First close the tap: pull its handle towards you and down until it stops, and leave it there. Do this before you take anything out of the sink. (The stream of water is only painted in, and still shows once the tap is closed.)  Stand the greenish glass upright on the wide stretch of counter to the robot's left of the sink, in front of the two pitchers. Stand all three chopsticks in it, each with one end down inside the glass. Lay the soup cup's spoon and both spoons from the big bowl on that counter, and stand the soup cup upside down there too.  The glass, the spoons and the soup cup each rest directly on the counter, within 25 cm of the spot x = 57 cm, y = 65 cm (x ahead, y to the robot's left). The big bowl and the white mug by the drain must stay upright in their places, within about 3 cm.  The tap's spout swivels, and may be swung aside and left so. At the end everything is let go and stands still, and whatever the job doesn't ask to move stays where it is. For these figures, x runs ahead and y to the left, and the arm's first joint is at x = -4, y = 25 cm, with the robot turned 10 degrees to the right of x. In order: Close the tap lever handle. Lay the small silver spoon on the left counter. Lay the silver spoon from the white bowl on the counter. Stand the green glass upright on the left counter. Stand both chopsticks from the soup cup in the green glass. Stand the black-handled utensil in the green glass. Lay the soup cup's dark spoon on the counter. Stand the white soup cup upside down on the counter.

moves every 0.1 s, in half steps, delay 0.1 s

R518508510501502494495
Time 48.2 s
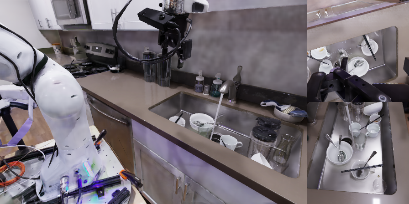C527 R520534394498596528446476580088e409466333

R536516520503504489495
R575534541503510479486
R603550559504514472489
R627564576505518466480
R642572588506520461488
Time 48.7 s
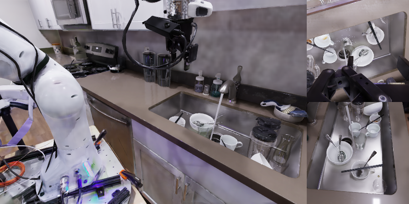C527 R530538398510595530447480582070e413464335

R650576593508522460477
R654578595508522460487
R656574596508522460476
R661568595508520460486
R663556603509516461479
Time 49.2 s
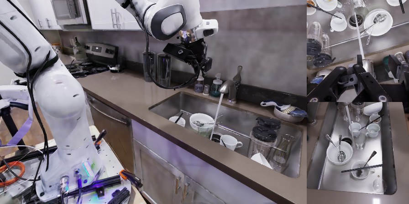C527 R557551414540586530454491588042e430460349

R670542611510514463486
R676522619511508465486
R680508626511504465493
R676488631510498468492
R676474631509494469500
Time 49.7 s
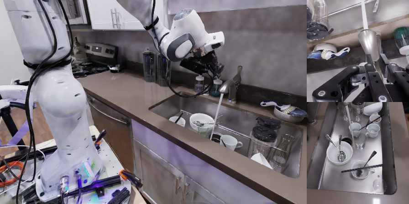C527 R584557433561573532458495590017e454464369

R674460628510490470493
R674450625510488470500
R669452621509488473500
R667458617507488474500
R654482607506490480500
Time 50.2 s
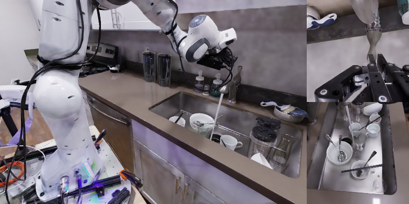C527 R610550455569560540452498588011e474476382

R643504597505492485500
R628524581501494490500
R615532567500494493500
R597528553499496494500
R580522542
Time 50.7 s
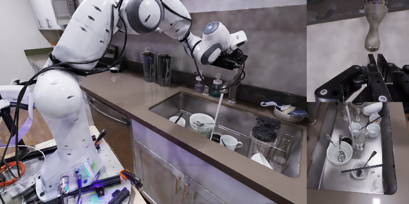C527 R629552469572554544449498586011e488494391

R557510528
R536500520
R510502508
R488508496
R473514486
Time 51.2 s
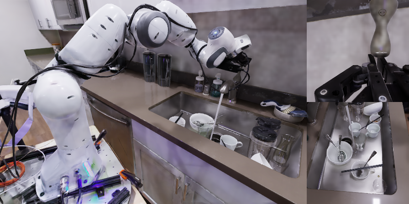C527 R636555473572553544448499586011e493503394

R460520478
R450520472
R439524467
R440530469496496505500
R444532471494496506500
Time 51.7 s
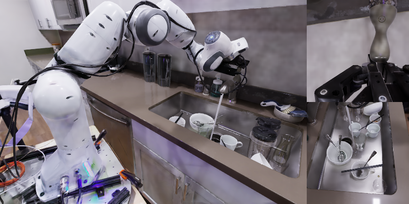C527 R633558470574550544450499586011e493501392

R450536477494496506500
R455538481493496504500
R463532486493494504500
R468528490493494504500
R472522494493494504500
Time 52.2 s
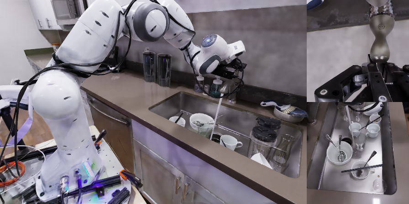C527 R629561467574551544450499587011e492497390

R476516496495494503500
R477514498495496503500
R477514498495496503500
R480512498495496503500
R480512498496496505500
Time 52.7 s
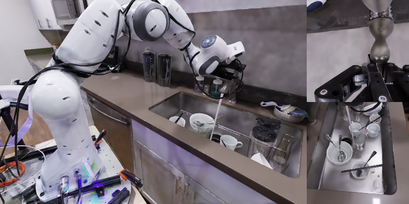C527 R628562467574551544449499586011e492497389

R482512497
R482512497
R482514497
R482514497
R485514498
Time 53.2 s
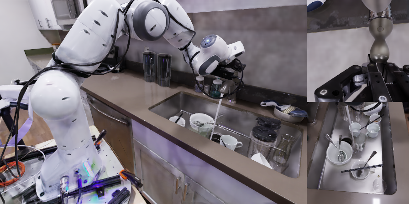C527 R628561467573551544448500586011e492496388

R486514497
R486516497
R486516497
R487516498
R487516498
R487516498
R487516498
R487516498
R484494493
R480474491
R451470493494500513500
R422470496490502525500
R389512508485504540510
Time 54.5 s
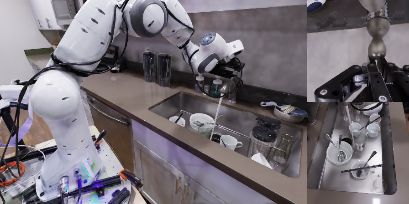C527 R625560466572554544447500585011e489493389

R362556517482508551510
R346602518480512559514
R351624510480516559507
R377624506482530551511
R400620501485542544506
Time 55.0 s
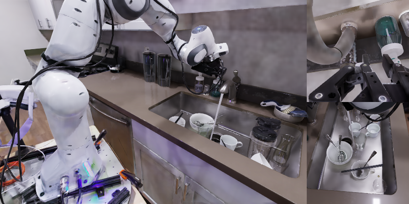C527 R599575471551579534450495587029e476485395

R438622491487560532507
R472626489488574519500
R513624483489584505500
R542616484490588495500
R564604489490588485500
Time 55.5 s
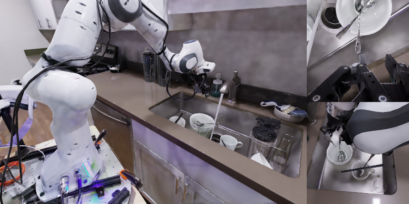C527 R583603464538592509489495599037e470491408

R577594495490588480500
R581590501491586478500
R581590509490584476500
R574580520492572476500
R566572530495562480500
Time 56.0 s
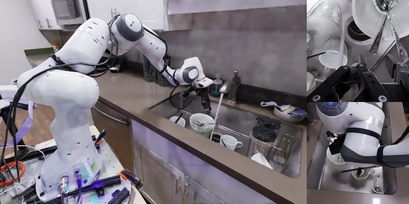C527 R590625452538590478545503589037e470512422

R553554543498546482500
R545538550500534486500
R537516555503518489500
R529502558504508491500
R521492560505500492500
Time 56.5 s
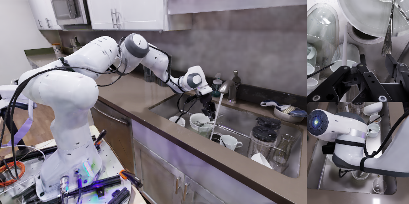C527 R595635449535586463568504573037e475530424

R515488559506498494500
R513488558507498496500
R512490556507498496500
R512490556506496494500
R511488552506494494500
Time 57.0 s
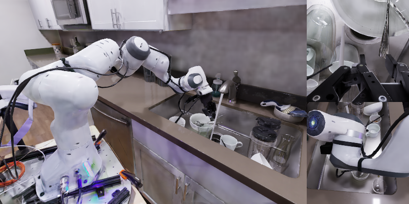C527 R596636450535586462570503572037e476533424

R510486546504494495500
R507484534503496498500
R504484521
R504490510
R503496501
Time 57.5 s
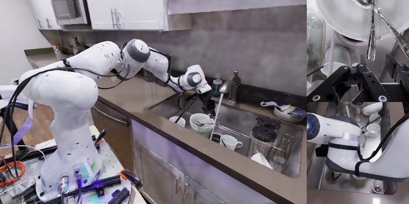C527 R598634456538586464568500573037e476536424

R500500496
R497502495
R496502498
R496502500
R496502500
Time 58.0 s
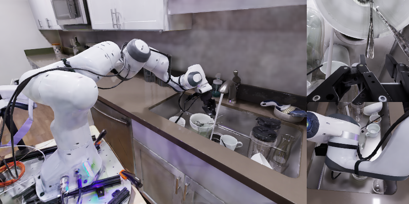C527 R598634456537586465568500573037e477536424

R496502500
R496502500
R496502500
R496502500
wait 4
R503514493500498500500
R507532489500496500500
R513542487
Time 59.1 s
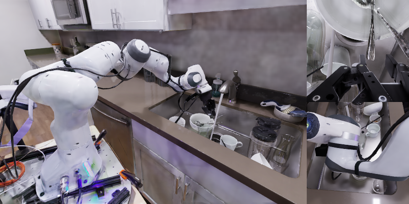C527 R598635456537586464569501573037e477536424

R522546486501494497500
R529544489502494496500
R532542492501494494500
R533536496502494496500
R535532499502494496500
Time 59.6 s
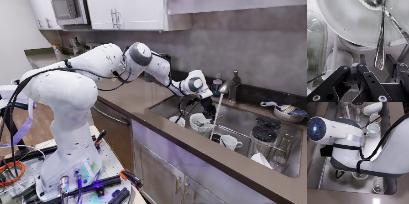C527 R598642451536586464569502573037e478539423

R532522506502494496500
R527514509502494496500
R522508512502494496500
R518506514502496496500
R517504516502496496500
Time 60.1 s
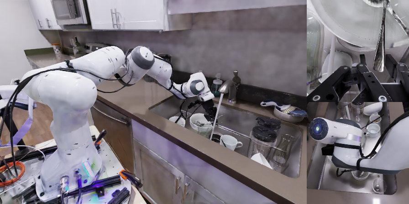C527 R601645450536586464568502573037e481542421

R516504514502496496500
R512506509
R510506505
R507504503
R504500502
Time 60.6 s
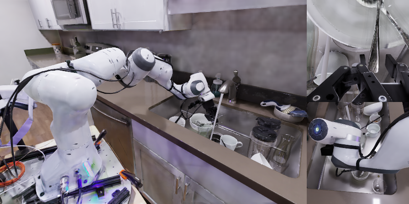C527 R602646452538586465567500574037e481544420

hold
hold
hold
hold
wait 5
R498498497500500500463
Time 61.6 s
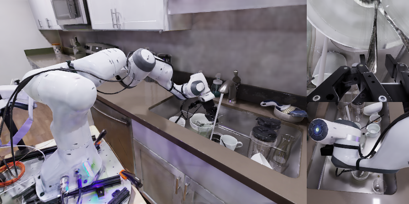C527 R603646452538586466567500574037e482545420

R498498497500500500463
R498498497500500500467
R498498497500500500476
R498498497500500500483
R498498497500500500483
